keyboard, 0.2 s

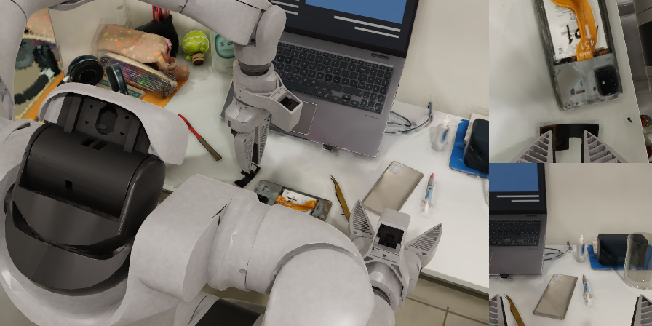R 245 825 679, 34 35 87, 93 1 -37, 119. L 14 961 940, -2 100 0, -60 -2 -80, 25. Camera 1009, 0 72 70, 100 0 0

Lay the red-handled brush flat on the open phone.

L> a39 r1 w38 k1 e6 l1 x1
